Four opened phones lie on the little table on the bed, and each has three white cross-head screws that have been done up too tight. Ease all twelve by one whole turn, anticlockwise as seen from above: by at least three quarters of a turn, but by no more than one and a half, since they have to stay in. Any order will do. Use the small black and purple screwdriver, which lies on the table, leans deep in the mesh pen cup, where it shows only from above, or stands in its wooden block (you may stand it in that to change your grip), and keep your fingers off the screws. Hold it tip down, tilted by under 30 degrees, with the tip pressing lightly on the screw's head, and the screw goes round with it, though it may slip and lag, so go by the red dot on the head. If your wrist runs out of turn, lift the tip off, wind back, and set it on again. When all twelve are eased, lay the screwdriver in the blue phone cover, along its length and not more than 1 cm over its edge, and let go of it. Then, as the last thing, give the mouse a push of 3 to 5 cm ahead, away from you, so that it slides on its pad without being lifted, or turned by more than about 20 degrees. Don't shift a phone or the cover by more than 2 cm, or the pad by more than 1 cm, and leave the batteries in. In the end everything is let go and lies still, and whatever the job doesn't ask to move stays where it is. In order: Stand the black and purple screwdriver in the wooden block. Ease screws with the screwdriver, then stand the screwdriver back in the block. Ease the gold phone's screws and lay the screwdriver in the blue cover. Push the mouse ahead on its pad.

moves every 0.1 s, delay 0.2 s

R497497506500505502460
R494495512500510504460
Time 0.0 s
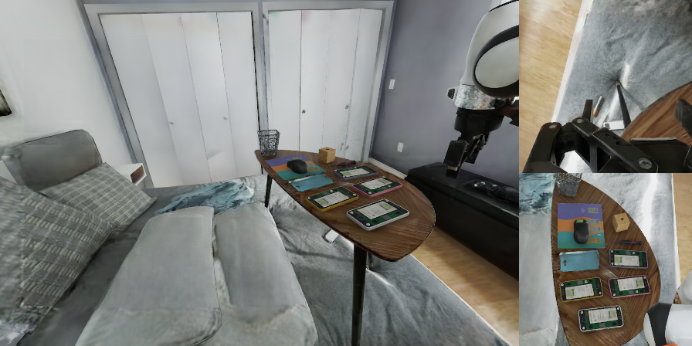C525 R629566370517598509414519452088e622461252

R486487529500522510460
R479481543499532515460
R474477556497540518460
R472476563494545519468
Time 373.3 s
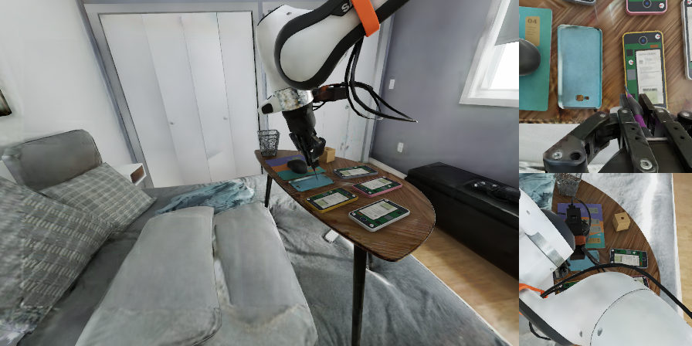C525 R536560382538591514537499407018e598461299

R496504524511502475490
R497509524511501475490
R497512523511501475490
R498514523511501476490
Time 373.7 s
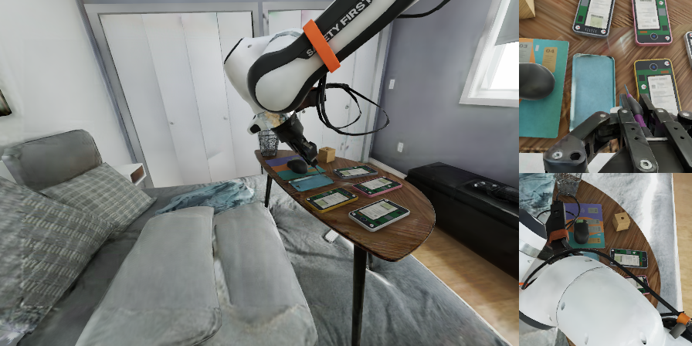C525 R538563389560576523537499407018e586467307

R498513521510502478490
R497508517509502483490
R497504515508502486490
R497500513507501489490
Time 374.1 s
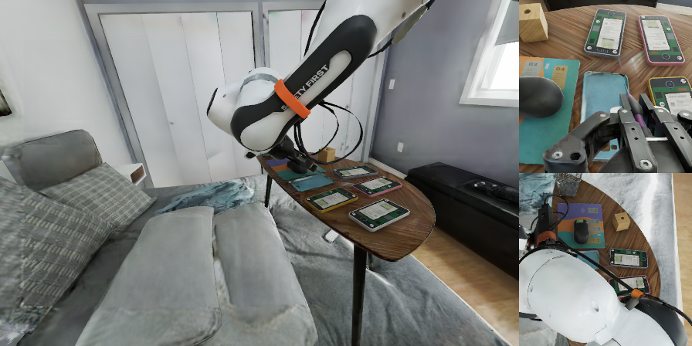C525 R539570395577557529537498407018e575476314

R498498511506501490490
R498497509506501492490
R498497507505501493490
R497495504504501495490
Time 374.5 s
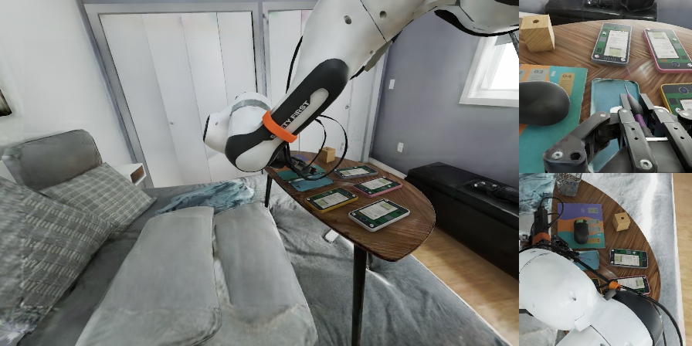C525 R540572399583547532536498407018e569482317

R497495504504501495490
R497495504505501495490
R497495504505501495490
R497495502504501496490
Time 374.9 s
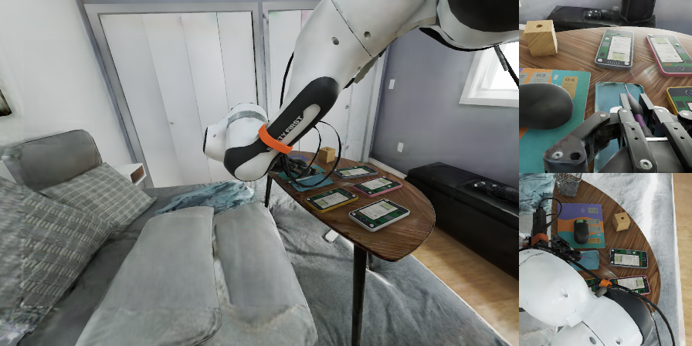C525 R541574401585541532536498407018e566486318

R496493501503501498490
R496492500
R496490499
R496489498
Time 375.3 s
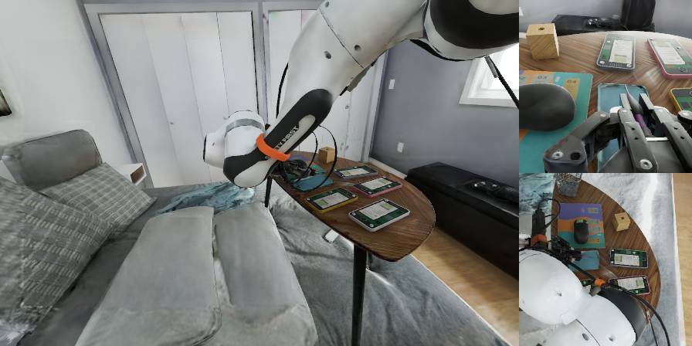C525 R541575401587538533536498407018e564488319

R496490498
R497492498
R498494498
R500497499
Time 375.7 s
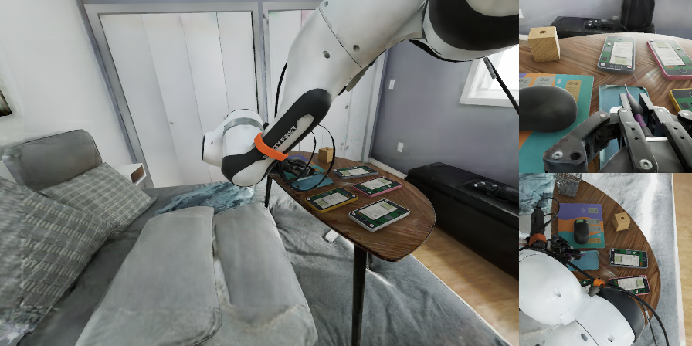C525 R540573401587537533536500407018e563488319

R502498499
R502499499
R502499499
hold
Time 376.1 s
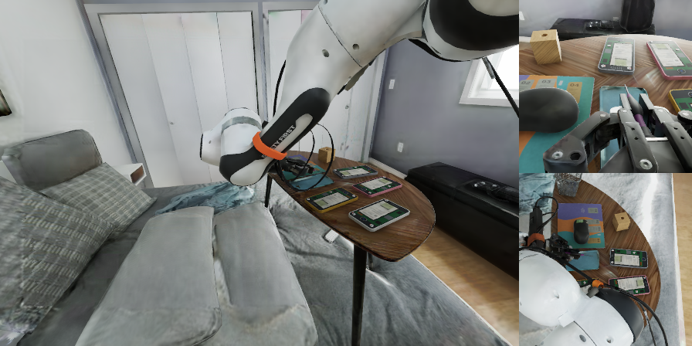C525 R540572401587537533535501406018e563488318

hold
R502503499
R504506500
R506511500
R507515501
R506517502
R505517503
R503518504
R502519505
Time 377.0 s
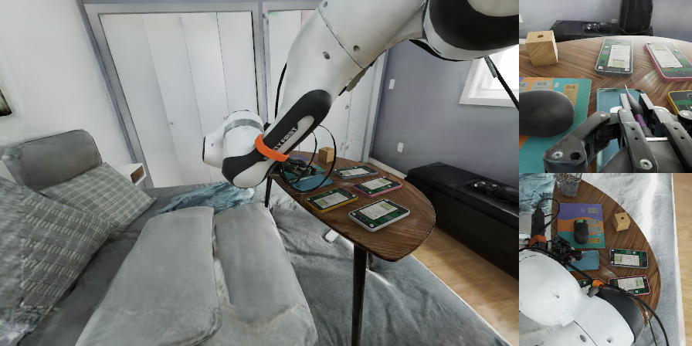C525 R542574401588536532535500406018e563488319

R502520505
R501519505
R500519505
R499516505
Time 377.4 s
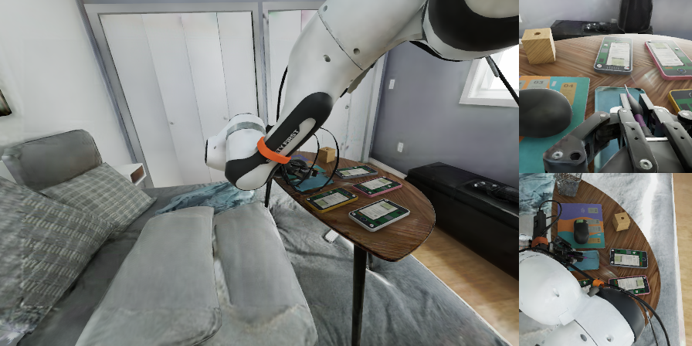C525 R543576401588536532535500406018e563488319

R499514505
R498513505
R498513505
R499511504
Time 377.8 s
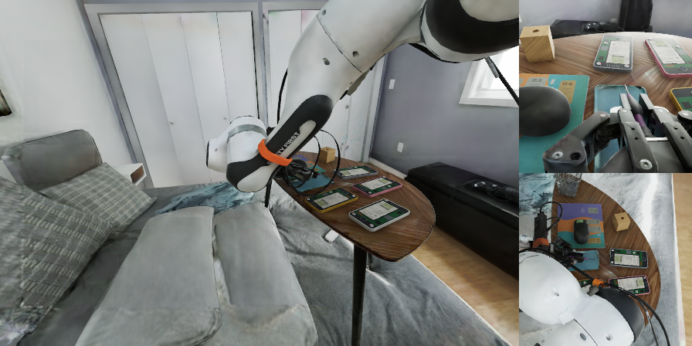C525 R543577401587536533535500406018e563489319

R500508502
R499504501
hold
R499500500500499500517
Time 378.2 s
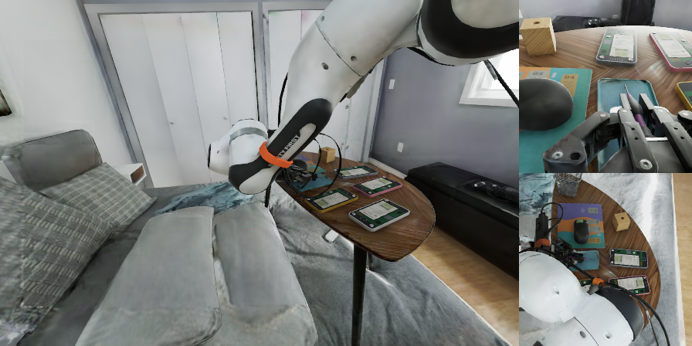C525 R543580402587537533535500406018e563490320

R499500500500499500517
R499500500500499500517
R500499499500500500509
hold
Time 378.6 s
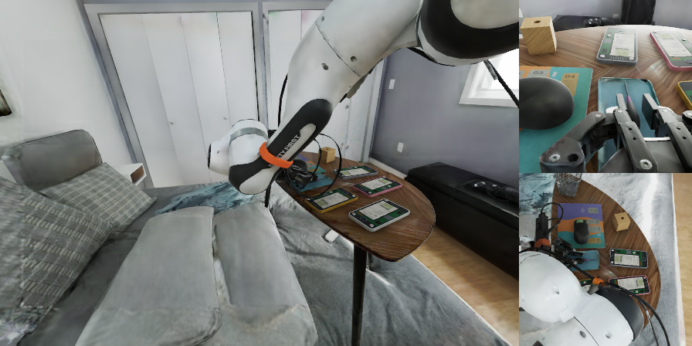C525 R543580402587538533536501407034e563490320

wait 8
R499495499
R498491499
R495482498
R493473497
R490466496
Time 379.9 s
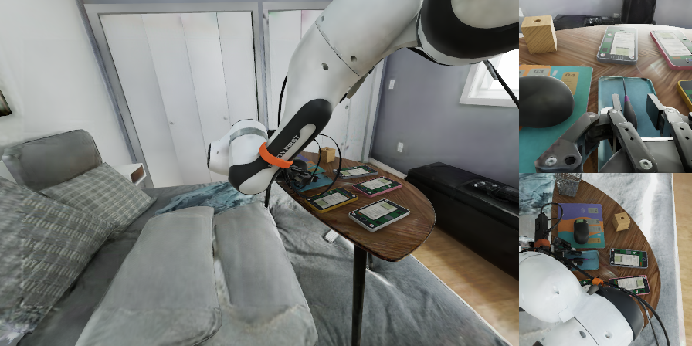C525 R542580402586538533536501407035e563489320

R487462495
R488468495
R490474495
R494484497
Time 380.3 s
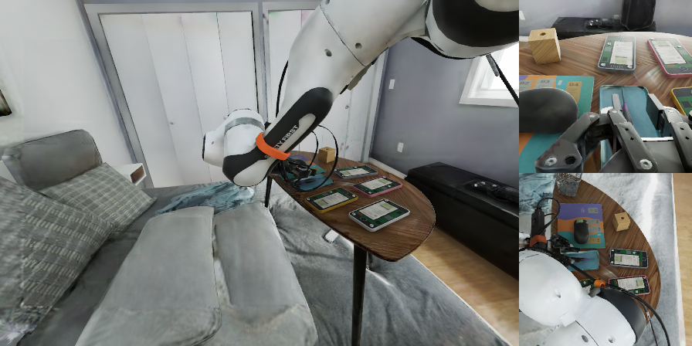C525 R539572401586538534535503407035e564487318

R497490498497500498500
R499494499497500498500
R499494499
R499494499
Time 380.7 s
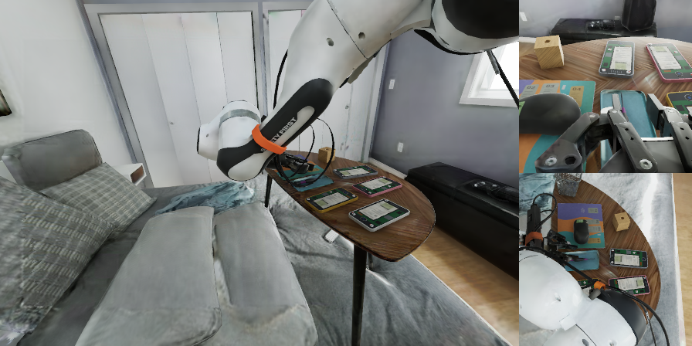C525 R538569401586538534536503407035e564486317

R499494499
R499495499
R499497499
hold
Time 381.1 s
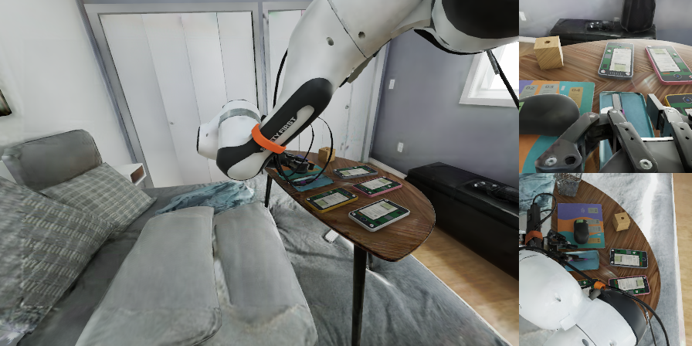C525 R538568401586537534536501407035e564486317

hold
hold
hold
hold
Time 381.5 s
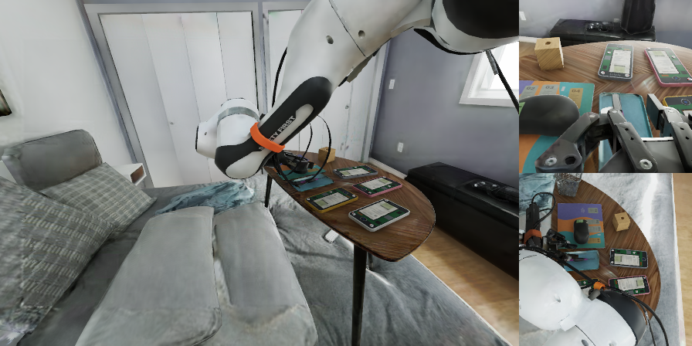C525 R538567400587537534536500407035e564486317

R500502501502502504488
R500501502504503507488
R500501505509506514491
R500500507513509521500
R501500509516512528500
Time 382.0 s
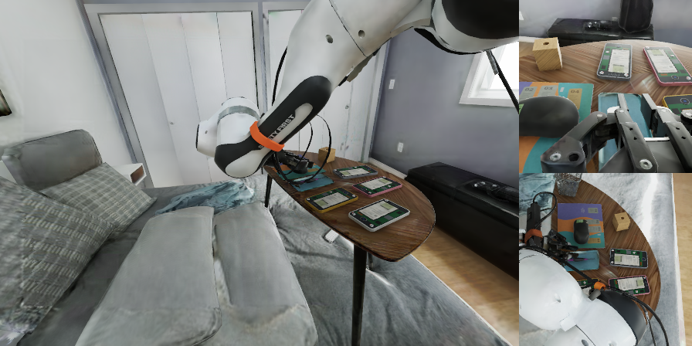C525 R538567400586539532533503406022e565486317

R502498510517514531500
R505498509517516532500
R506499507516517532500
R506500505516519531500
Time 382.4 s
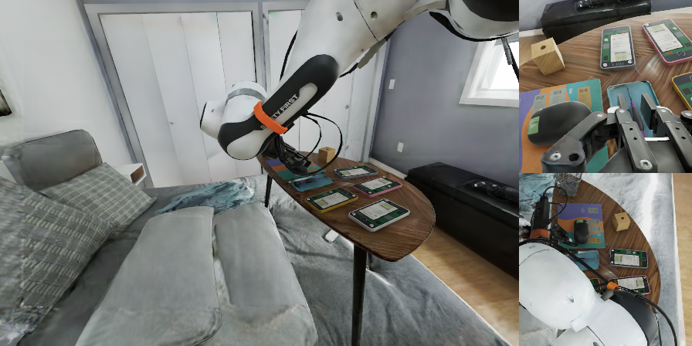C525 R537566404578556528517524404022e570481317

R506500504515520531500
R505501504514522530500
R505502504513523530500
R505504503511525529500
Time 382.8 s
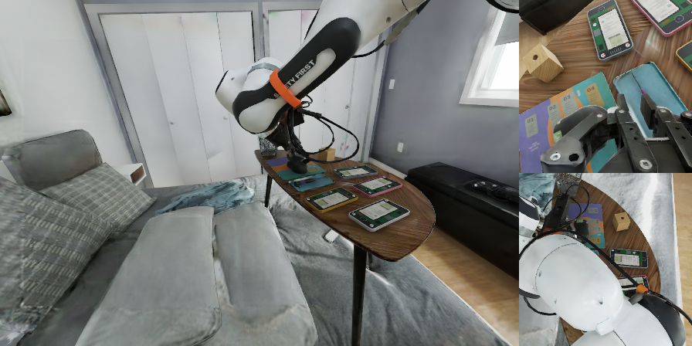C525 R538565407564574522489538408022e578475316

R505506503510525528500
R505508503509527527500
R504509503508527527500
R504509503506528526500
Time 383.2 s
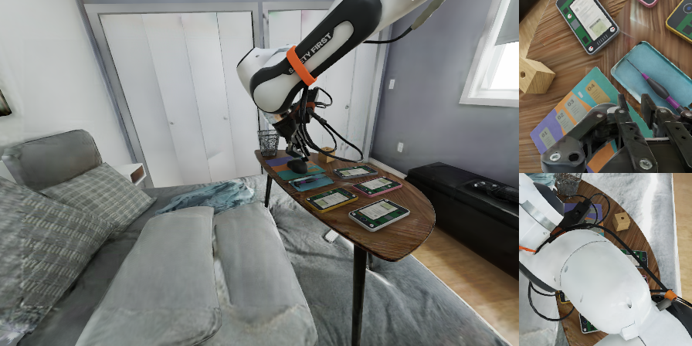C525 R538566410547587516456538419022e584471315

R504509503504529526500
R504508503503530525500
R504508503502531524500
R504508503500530522500
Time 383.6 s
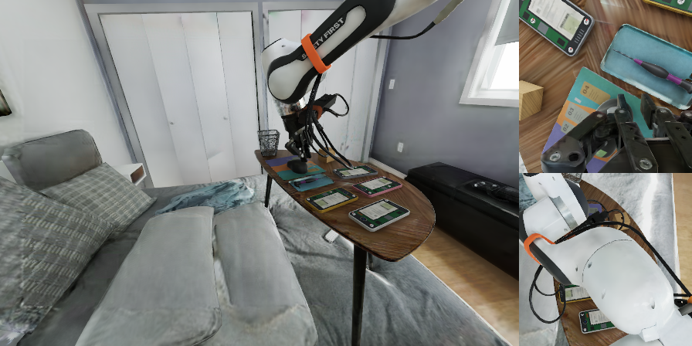C525 R538568412526596508427525437022e590469315

R503507502499530521500
R503506501498524517500
R503505500499519513500
R503503498500513507500
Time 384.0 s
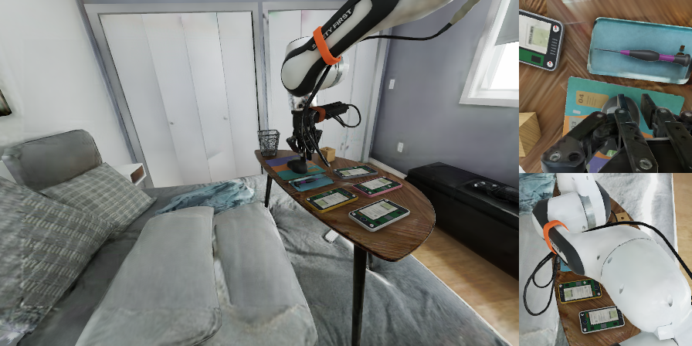C525 R539570415507600500409506460022e593468316

R502502496501508504500
R502501495501505502500
R502501495502503502500
R502501496502503501500
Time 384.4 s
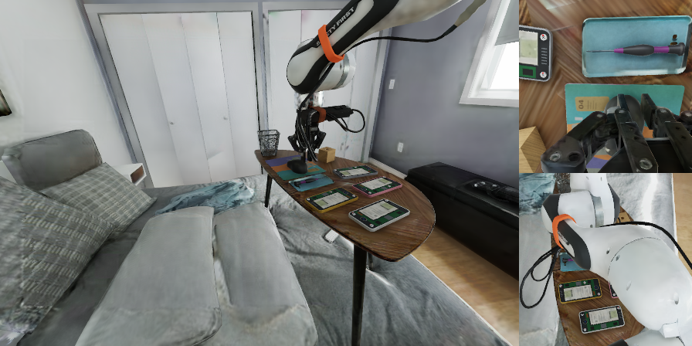C525 R539571415501600499405501468022e594468316

R503501496502503501500
R503501495
R502500496
R501500498
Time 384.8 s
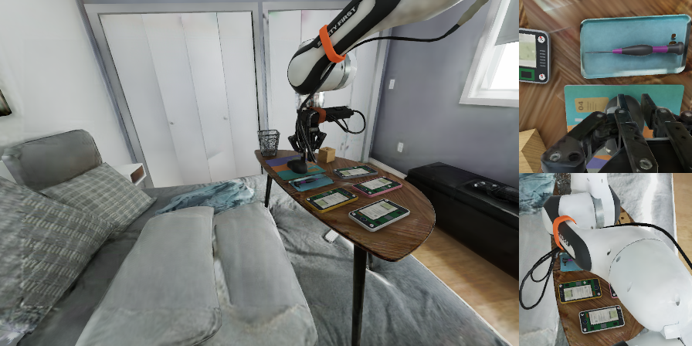C525 R539571415501600500405500470022e595467315

hold
hold
R501501502
R501501502
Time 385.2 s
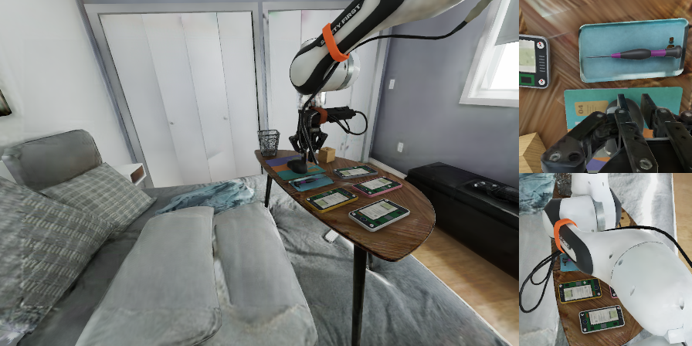C525 R539571413500600500404500471022e596466314

R501501502
R500501502
R500500502
hold
hold
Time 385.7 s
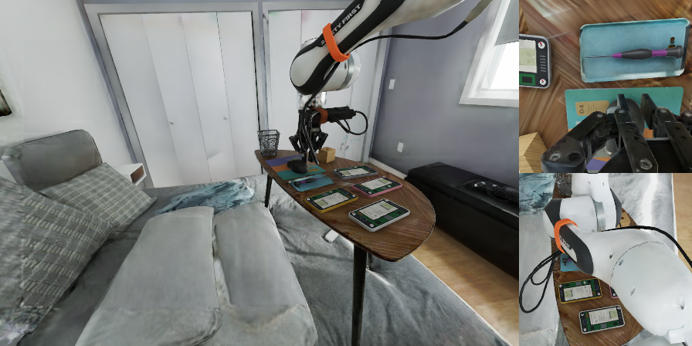C525 R540571414500600500405500470022e596466314

hold
hold
hold
hold
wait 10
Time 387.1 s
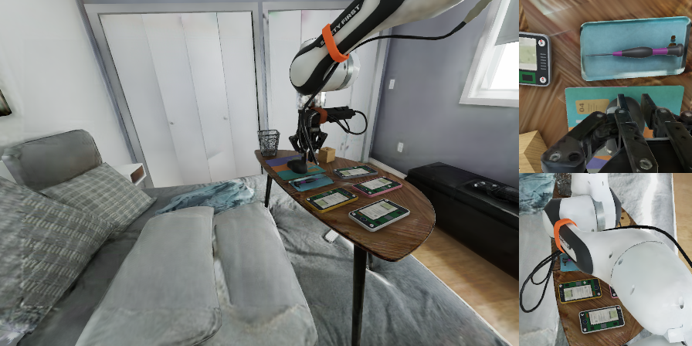C525 R539571414500600501405500470022e595467315

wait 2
R501503499
R501507499
R501515499
R501521499
R500520499
R500520500
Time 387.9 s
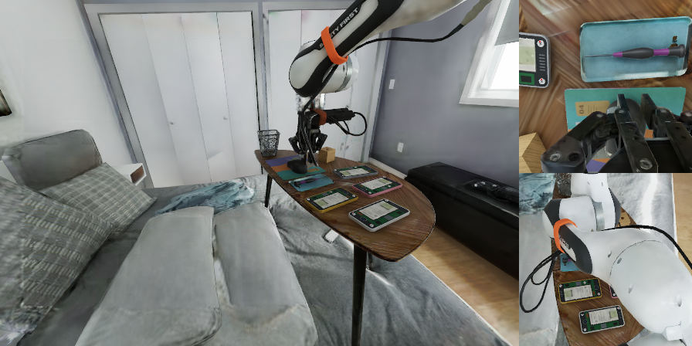C525 R540573414501600500405501470022e595467316

R500517499
R500515499
R500513498
R500512498
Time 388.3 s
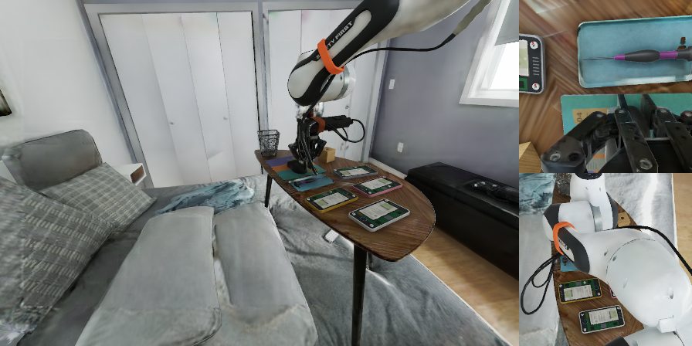C525 R539579414502600499405501470022e593469317

R500512498
R500512498
R500510498
R500507498
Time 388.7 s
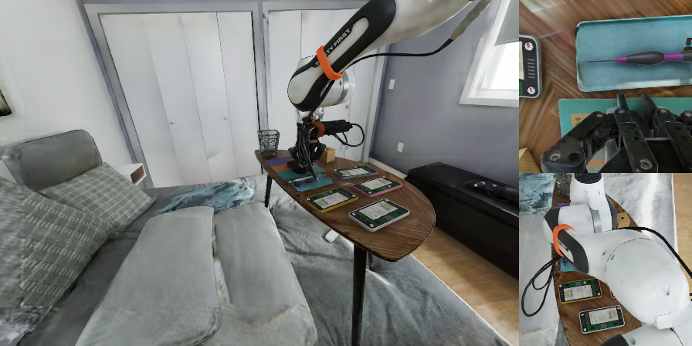C525 R540582414502600499405502470022e593469318

R500504498
R500502499
R500502499
R500502498
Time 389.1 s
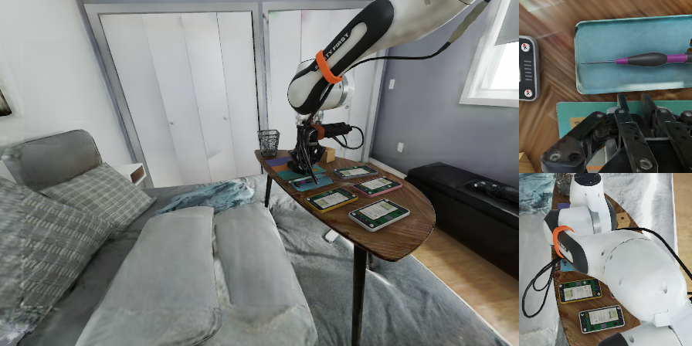C525 R539583414502600500405502470022e593470319

R501501497
R501499497
R500497497
R500496498
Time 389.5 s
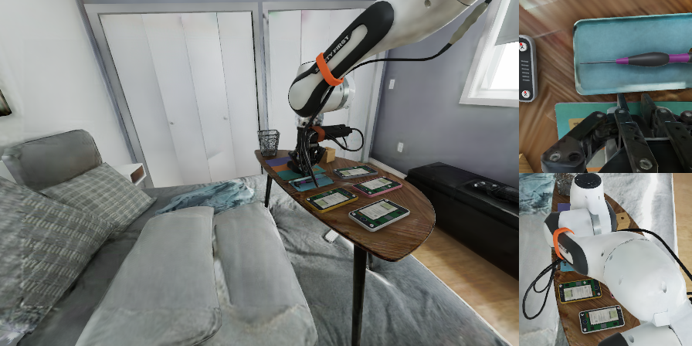C525 R539584414501600500405501470022e593470319

R500496498
R500497498
R500499498
hold
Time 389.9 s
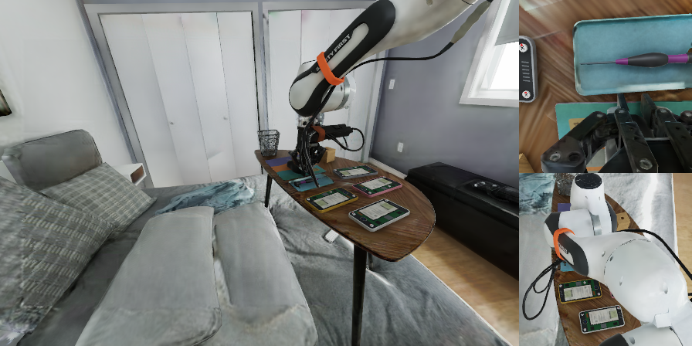C525 R539583414501600501405501470022e593469318

hold
R500501502
R499501504
R497500509
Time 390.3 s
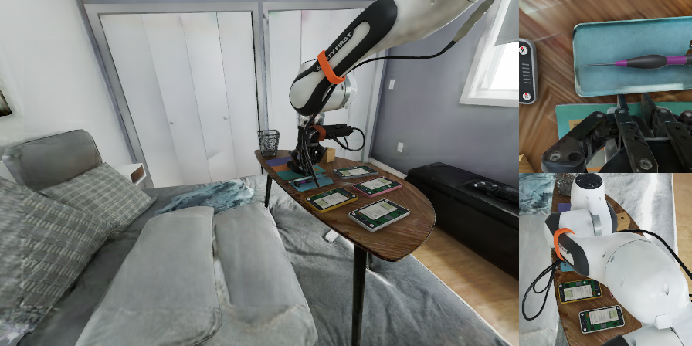C525 R539583413500600500404500471022e593469318

R496500514
R494500519
R493502524
R492504525
R493506524
R494507521497498499500
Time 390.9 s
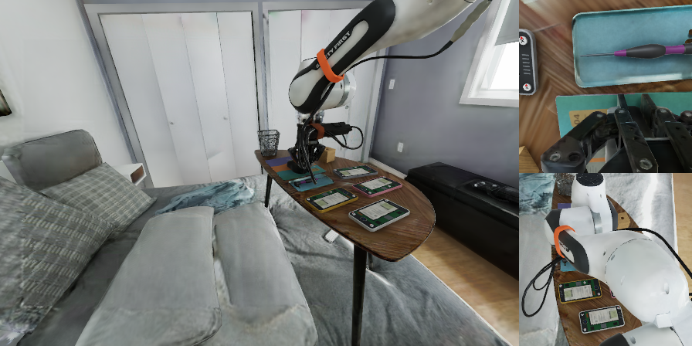C525 R538582417499600502404500471022e593470319

R494506519497498499500
R495505518497498498500
R495505517498498498500
R495505515498498498500
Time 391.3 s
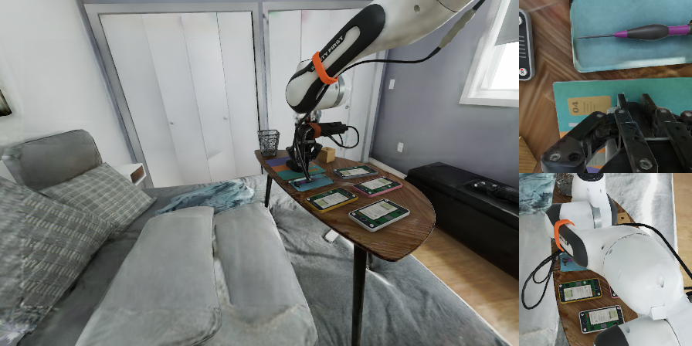C525 R537582421499600502404499471022e591472322

R496505514498498498500
R497505513498498498500
R498505511498498499500
R498505509498498499500
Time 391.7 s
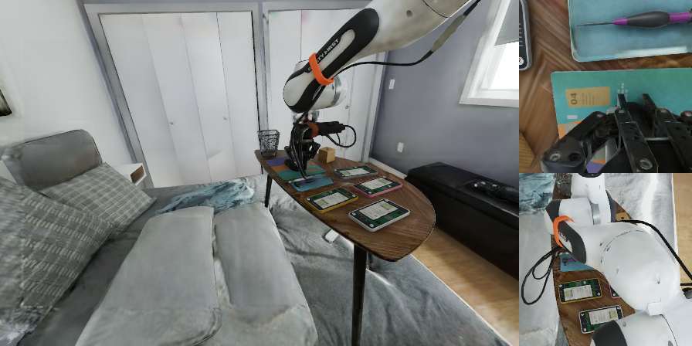C525 R536582423499600502404500471022e590473323

R499505508498499499500
R499504507498499498500
R499504507498499498500
R498504506
